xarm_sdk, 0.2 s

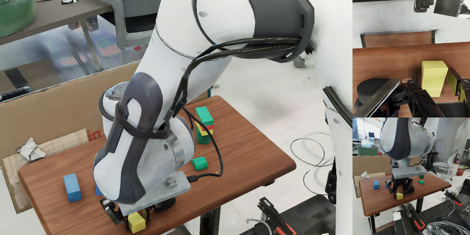R 451 155 16, 0 0 -100, 0 100 0, 40. Camera -187 406 839, 69 -38 -62, -48 -88 0
arm.set_servo_cartesian([450.9, 154.5, 16.4, -179.8, -0.1, 179.7])
arm.set_gripper_position(409)

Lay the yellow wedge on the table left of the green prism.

arm.set_servo_cartesian([451.1, 155.3, 16.3, -180.1, 0.0, 179.8])
arm.set_gripper_position(0)
